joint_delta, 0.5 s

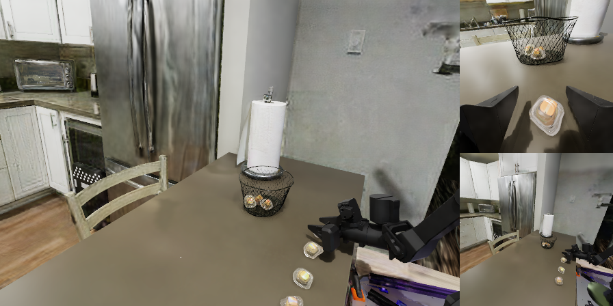R joints -41 87 21 49 -24 -3, 329 -192 37, 92 -26 -28, -29 -95 -7, 63. Camera 249 542 496, 43 -83 -35, -88 -48 6

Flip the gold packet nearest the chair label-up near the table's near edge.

R502355515381517501501
